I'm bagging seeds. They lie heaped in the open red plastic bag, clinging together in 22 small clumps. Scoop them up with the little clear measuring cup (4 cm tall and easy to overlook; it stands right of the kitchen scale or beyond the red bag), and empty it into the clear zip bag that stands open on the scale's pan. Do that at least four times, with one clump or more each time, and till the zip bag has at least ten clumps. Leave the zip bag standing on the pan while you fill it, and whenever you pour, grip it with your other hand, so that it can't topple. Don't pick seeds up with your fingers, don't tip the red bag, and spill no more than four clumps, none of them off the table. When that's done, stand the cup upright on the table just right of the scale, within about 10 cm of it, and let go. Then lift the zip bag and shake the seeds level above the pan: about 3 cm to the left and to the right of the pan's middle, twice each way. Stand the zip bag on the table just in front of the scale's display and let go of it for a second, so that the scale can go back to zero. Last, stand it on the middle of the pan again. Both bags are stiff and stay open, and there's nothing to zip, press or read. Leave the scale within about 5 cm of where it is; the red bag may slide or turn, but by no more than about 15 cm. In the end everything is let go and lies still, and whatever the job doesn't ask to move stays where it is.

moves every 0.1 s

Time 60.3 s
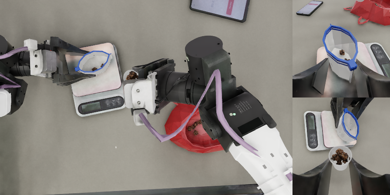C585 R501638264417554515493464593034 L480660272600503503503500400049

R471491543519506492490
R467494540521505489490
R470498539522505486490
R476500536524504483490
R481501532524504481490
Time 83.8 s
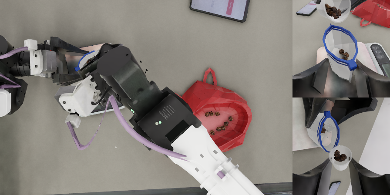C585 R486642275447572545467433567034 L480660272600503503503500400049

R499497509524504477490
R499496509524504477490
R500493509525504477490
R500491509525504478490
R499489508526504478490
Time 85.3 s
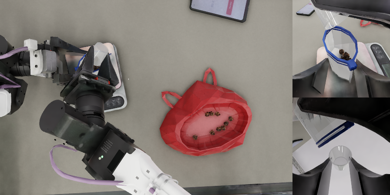C585 R483640276490554584419446525034 L480660272600503503503500400049

R503493499509504498490
R503495498508504499490
R503496497507504499490
R502496497506504500490
R501495499505503501490
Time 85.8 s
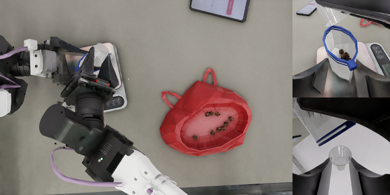C585 R483640275493550586419447524034 L480660272600503503503500400049

R502495500504502501490
R503498501
R502499501
hold
hold
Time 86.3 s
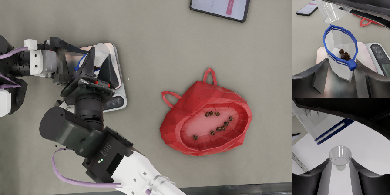C585 R483639275494547588420445523034 L480660272600503503503500400049

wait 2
R502498499497500502490
R504496498496500504490
R510493495491500509490
R515488491487500514490
R527486485483501515490
R540485481481503515490
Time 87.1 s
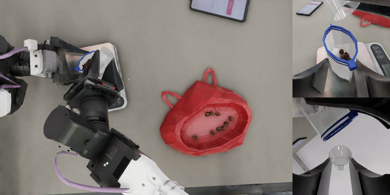C585 R485639273491554584422443528034 L480660272600503503503500400049

R538491482483503511490
R539502479482504507490
R539511476481504503490
R544517473480504501490
R537511478484503501490
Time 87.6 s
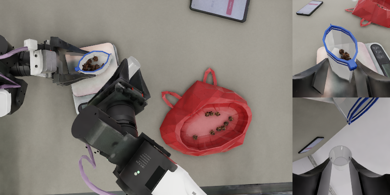C585 R501639267492568573428446543034 L480660272600503503503500400049

R538506478484504502490
R538504477484504502490
R544508473482505502490
R537507476484504501490
R537507475484504501490
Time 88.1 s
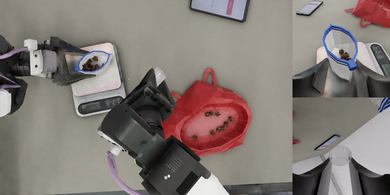C585 R514640262496578563430453554034 L480660272600503503503500400049

R538509474483504501490
R545511470481505501490
R538508474484504501490
R536507473483504501490
R536509471482504501490
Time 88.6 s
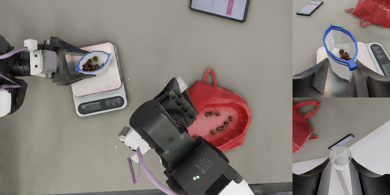C585 R527642257500586551433462564034 L480660272600503503503500400049

R543512467480504500490
R537510471483503500490
R536509469483503500490
R536509469482502500490
R542511466480503500490
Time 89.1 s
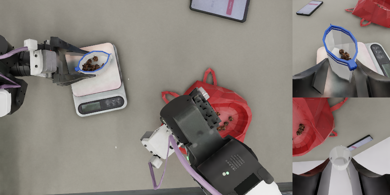C585 R541645251504593537437474573034 L480660272600503503503500400049

R535509469482502500490
R534508468482501500490
R532509467481501501490
R535510466481501501490
R532508467482501501490
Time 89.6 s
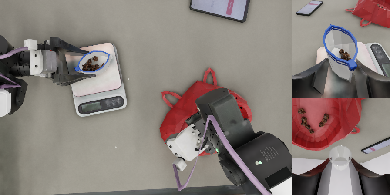C585 R556647246508597523441486580034 L480660272600503503503500400049

R524509468484500501490
R518509471486499502490
R515510473487500502490
R513508476488500502490
R510506478490500502490
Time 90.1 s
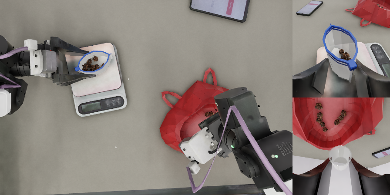C585 R563650242510599514442494582034 L480660272600503503503500400049

R508506479490500502490
R507505479491500503490
R505506481491500503490
R504508481492500503490
R502508482492500503490
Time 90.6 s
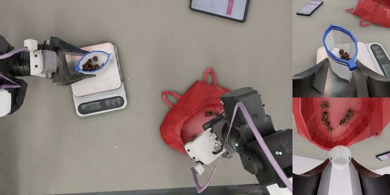C585 R565651241510599511443497582034 L480660272600503503503500400049

R501507483493500503490
R500504486494500503490
R500503486494500503490
R500502486494501503490
R500502486494501503490
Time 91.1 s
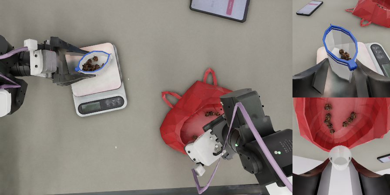C585 R565653240510599510442498582034 L480660272600503503503500400049

R500502486494501503490
R499502488495501502490
R500501489496500502490
R500500492
R500499495
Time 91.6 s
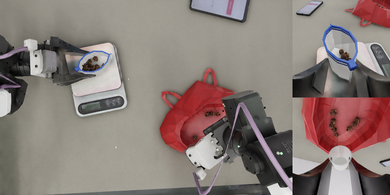C585 R565653237508600505443500582034 L480660272600503503503500400049

hold
hold
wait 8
R500506502501498498490
R500512502503497496490
R499521502505494493490
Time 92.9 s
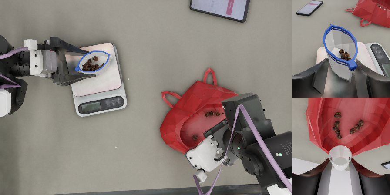C585 R566656234509600503442502581034 L480660272600503503503500400049

R499524504507493492490
R497521508509492492490
R498511512509494495490
R498507514509496496490
R498506514507497497490
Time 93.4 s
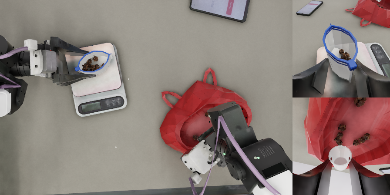C585 R566663234514599508437503577034 L480660272600503503503500400049

R498508511506497497490
R499506508504498497490
R499507507503498498490
R499508506503499498490
R499510505502499498490
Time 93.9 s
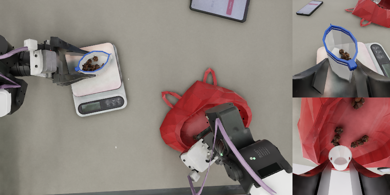C585 R566666235515598511436501577034 L480660272600503503503500400049

R499510505
R499508506
R499505506
R499503505
R499502504
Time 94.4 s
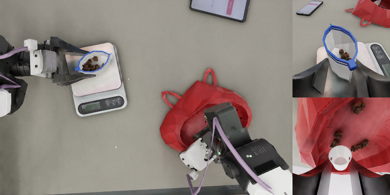C585 R566668235515598512436501577034 L480660272600503503503500400049

R499502504
R499502503
R500501502
hold
hold
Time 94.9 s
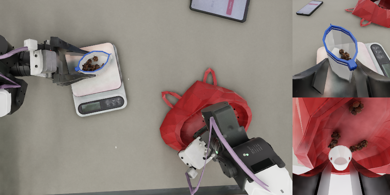C585 R565668236516598513435501576034 L480660272600503503503500400049

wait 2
R498502496499501501490
R497503492498501502490
R495503490497503504490
R494503487496505505490
R493502486496509506490
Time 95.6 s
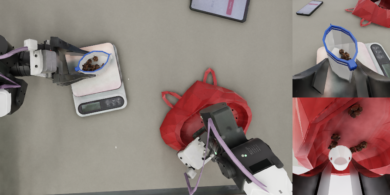C585 R565669235516598513436500577034 L480660272600503503503500400049

R491502484495511508490
R490502483494513508490
R489501484494514507490
R488501483493515507490
R487501483493516507490
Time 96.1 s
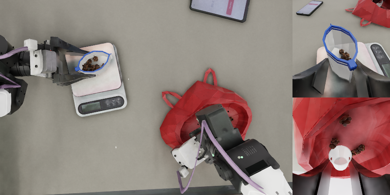C585 R562669233512599511446497584034 L480660272600503503503500400049

R488500483493516507490
R487500484493516507490
R486500484493515506490
R485500485493514505490
R484500486493513504490
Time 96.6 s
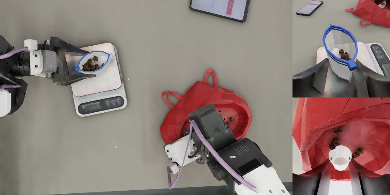C585 R559670231510599509457496590034 L480660272600503503503500400049

R485499486494512504490
R485498487494512504490
R484498489495512504490
R484498491495509504490
R484498493496506505490
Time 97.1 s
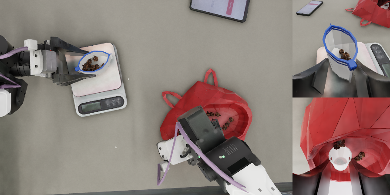C585 R555670228511599505468498595034 L480660272600503503503500400049

R485498494496503505490
R484498495496502505490
R484498496496501505490
R483498496497501505490
R483498497497501505490
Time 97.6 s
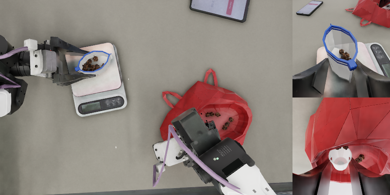C585 R553670227511599505468499595034 L480660272600503503503500400049

R483498497497500505490
R483498497497500505490
R483498497497500505490
R483497497497501506490
R484497498497502506490
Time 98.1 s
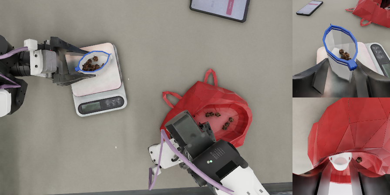C585 R550670227510599505466499594034 L480660272600503503503500400049

R484497498497502506490
R483496498496502507490
R482496497496502507490
R483496497496502507490
R483495497496502507490
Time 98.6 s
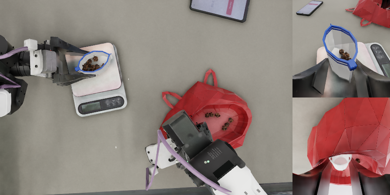C585 R548670227508600504467499594034 L480660272600503503503500400049

R483495497496501507490
R483495497496501507490
R484494497496501507490
R484494497496502508490
R483494497496502508490
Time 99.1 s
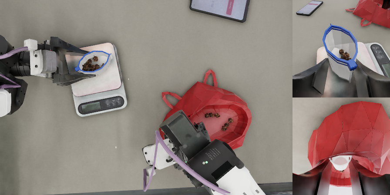C585 R545669226505600503467499594034 L480660272600503503503500400049

R483494497496502508490
R482493497496501508490
R483493497496501509490
R484493497495501509490
R484493497495501509490
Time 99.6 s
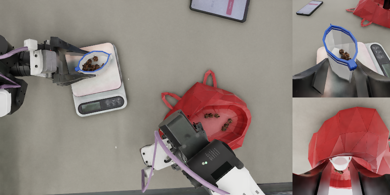C585 R543669226501600502467499594034 L480660272600503503503500400049

R484492497495501510490
R484492497495501510490
R485492497496501510490
R484491497495501512490
R484491497495501514490
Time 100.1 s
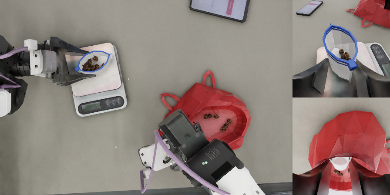C585 R542669225498600500467499594034 L480660272600503503503500400049

R482491497494501517490
R481491497494500519490
R481491497494500519490
R481491498495499519490
R482492497495499519490
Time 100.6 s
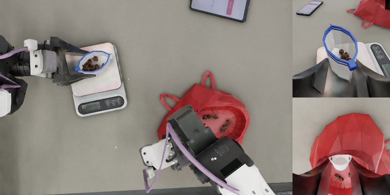C585 R540669225487599494469501595034 L480660272600503503503500400049

R482492497495499519490
R482492497495499520490
R482492497495499520490
R483492496495499520490
R482492496496499520490
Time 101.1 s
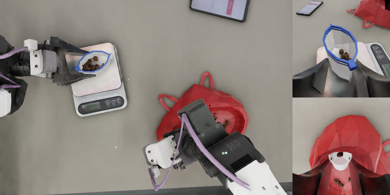C585 R538668224474596489469502595034 L480660272600503503503500400049

R483492496496499521490
R484491497496500521490
R485491498496500521490
R486490498496501521490
R486490498497501521490
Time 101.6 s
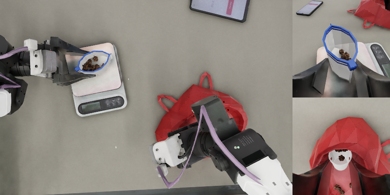C585 R537668224460591485471503596034 L480660272600503503503500400049

R487490498497501521490
R490488499497501521490
R493486500497501521490
R495483501497503522490
R497482500497504522490
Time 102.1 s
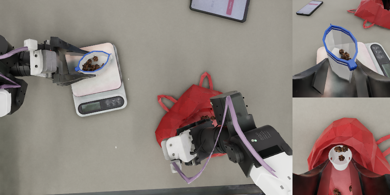C585 R537666226445582486475500597034 L480660272600503503503500400049

R498475498496504522490
R499469495496504521490
R496471494496503518490
R492474497498501514490
R489478500500500511490
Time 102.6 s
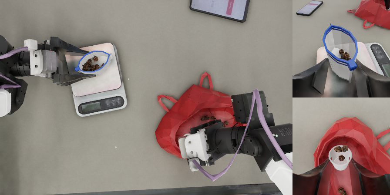C585 R540663224435574484480503598034 L480660272600503503503500400049

R490480502501500510490
R491481504502500509490
R491481505502501509490
R492483505502501508490
R494488504502501506490
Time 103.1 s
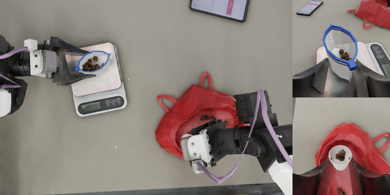C585 R538659225431570485479500598034 L480660272600503503503500400049

R497494501500501503490
R499498500
hold
hold
R501502501
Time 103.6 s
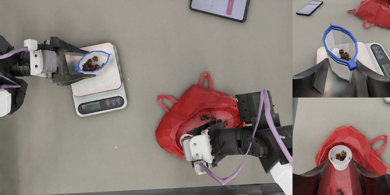C585 R537658225429569485480500598034 L480660272600503503503500400049

R501502500
R501502500
R501502500
R501502500
R501502500
R501502500
R501497501501500500490
R500492501502501501490
R497481505504502503490
R493470509506503505490
R483466518508504506490
R475469525508504508490
R471476526506503508490
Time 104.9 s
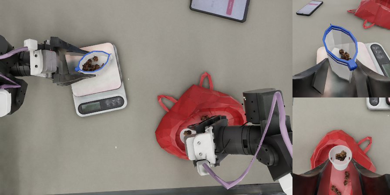C585 R534649230426567493484492598034 L480660272600503503503500400049

R466481531507503508490
R464482536507503509490
R462484539508504509490
R469487533506503508490
R469487534508503507490
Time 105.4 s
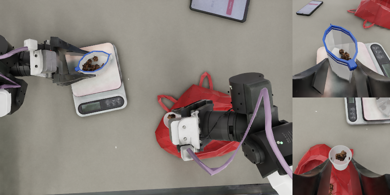C585 R525645239422562500489486598034 L480660272600503503503500400049

R467485536510503506490
R462484540512502506490
R469486534510502504490
R471488537512503502490
R471489540514504499490
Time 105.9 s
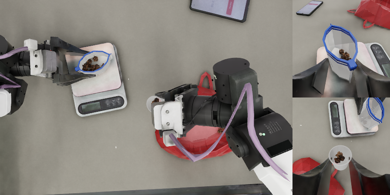C585 R514641249418557506492478597034 L480660272600503503503500400049

R466489544517503498490
R472491538515503498490
R473491540516504498490
R473491542517504497490
R467488547519504496490
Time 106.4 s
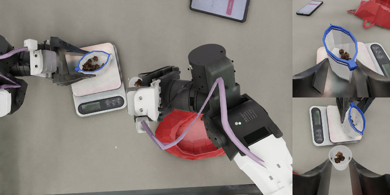C585 R503639260420558515492466594034 L480660272600503503503500400049

R472489539517503497490
R473491538518504495490
R473493540519504493490
R473492538519504493490
R473496536521502489490
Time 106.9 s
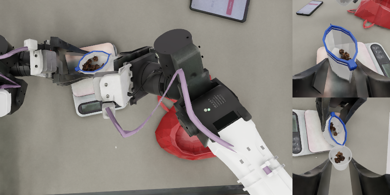C585 R494638270423560523491454589034 L480660272600503503503500400049

R478500532522502485490
R484498527519502488490
R488499522519502485490
R493501516520502483490
R494499514522502480490
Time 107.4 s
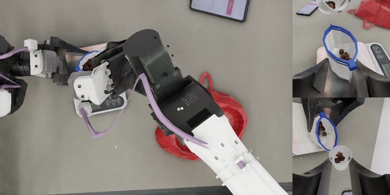C585 R488640276434566535482441579034 L480660272600503503503500400049

R494500510523501478490
R496500509523501476490
R499500510524502476490
R500500510524503475490
R500500509524503476490
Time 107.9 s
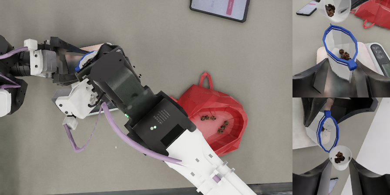C585 R486641275450572549465432564034 L480660272600503503503500400049

R500499509524503476490
R500498508524502476490
R500496508524503476490
R500495507525503476490
R500494506525503476490
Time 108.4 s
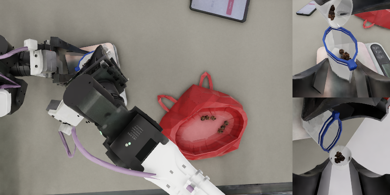C585 R484641275468570563446431548034 L480660272600503503503500400049

R500494505525503476490
R501494504524503476490
R502494503524504475490
R502494502524504476490
R502494501523504476490
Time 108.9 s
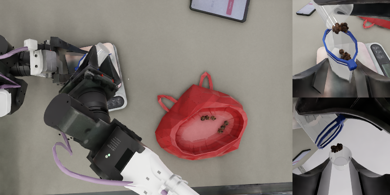C585 R483640275483560578428438532034 L480660272600503503503500400049

R503494500520504480490
R504493500517504484490
R505494500513504490490
R505494500510504494490
R503497499508503496490
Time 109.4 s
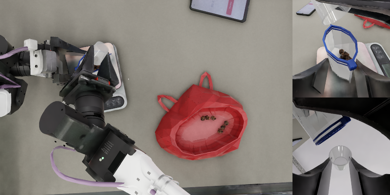C585 R483639276490552585421444525034 L480660272600503503503500400049

R503499498507503496490
R503500498506503497490
R502501498505503497490
R501499499503502499490
R501498500502502500490
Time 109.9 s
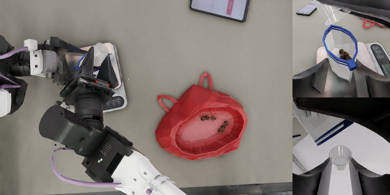C585 R483639275493548587419446524034 L480660272600503503503500400049

R502498500
R502499500
hold
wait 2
R502499500498500502490
R505497500496500504490
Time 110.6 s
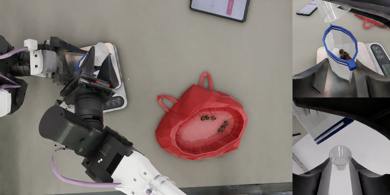C585 R483639275494547588420445524034 L480660272600503503503500400049

R511494501492499510490
R516490501487499515490
R518488501483499521490
R520484503482500525490
R517489501480500527490 L500500500500500500520
